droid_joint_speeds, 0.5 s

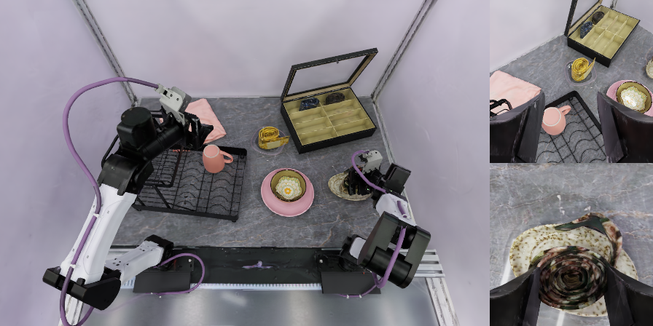R joints -31 69 25 -3 -35 -31, 278 -368 66, 77 22 -60, 27 -96 -1, 61. L joints -21 59 76 -28 16 3, 288 146 404, 78 -60 -19, -61 -79 0, 57. Camera -161 11 969, 50 2 -87, 1 -100 -2

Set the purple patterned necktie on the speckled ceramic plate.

[-0.01, 0.00, 0.00, 0.01, -0.01, -0.01, 0.20, 0.00, 0.00, 0.00, 0.00, 0.00, 0.00, 0.32]
